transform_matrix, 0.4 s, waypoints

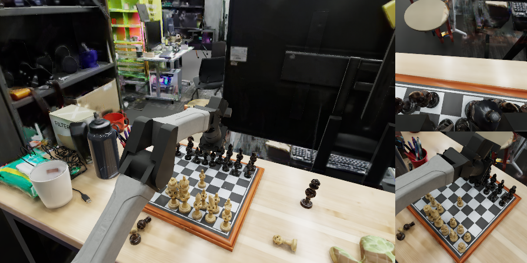R 620 -38 69, 67 6 -74, 8 -100 -1, 26. Camera -73 -256 566, 81 33 -49, 39 -92 3
matrix: 0.739 0.085 0.669 0.620 0.058 -0.996 0.062 -0.038 0.671 -0.007 -0.741 0.069; gripper: 0.026

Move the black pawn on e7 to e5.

matrix: 0.756 0.075 0.650 0.614 0.052 -0.997 0.055 -0.040 0.653 -0.008 -0.758 0.066
